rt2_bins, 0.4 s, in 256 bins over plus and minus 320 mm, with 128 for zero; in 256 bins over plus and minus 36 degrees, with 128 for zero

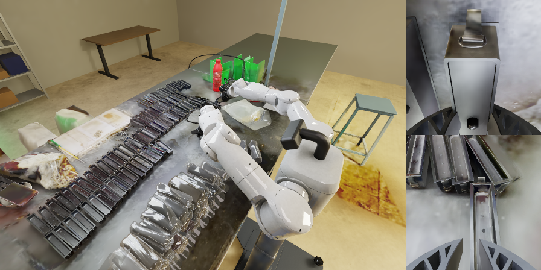R 656 -515 71, 72 -6 -69, -8 -100 0, 15. L 557 -177 40, 40 -28 -87, 57 82 0, 27. Camera 30 562 819, 44 -62 -65, -82 -57 0

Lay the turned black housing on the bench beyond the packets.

0 135 127 121 127 126 128 209 128 128 127 128 128 126 137
